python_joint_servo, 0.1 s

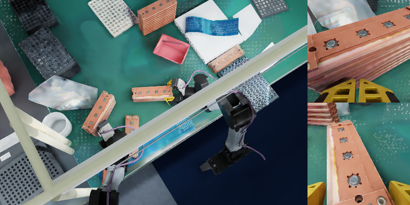R joints -6 110 36 44 -49 -21, 405 -227 53, 65 69 -32, 72 -69 -3, 68. L joints -38 104 46 25 -38 -21, 406 121 85, 90 8 -43, 8 -100 -2, 0. Camera 58 72 1349, 25 -16 -96, -53 -85 0
right.servo_j([-0.102, 1.916, 0.625, 0.773, -0.852, -0.370])
right.gripper.move(0.068)
left.servo_j([-0.665, 1.812, 0.806, 0.430, -0.669, -0.361])
left.gripper.move(0.000)

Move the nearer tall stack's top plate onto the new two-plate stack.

right.servo_j([-0.101, 1.954, 0.619, 0.819, -0.848, -0.368])
right.gripper.move(0.042)
left.servo_j([-0.665, 1.812, 0.807, 0.430, -0.669, -0.361])
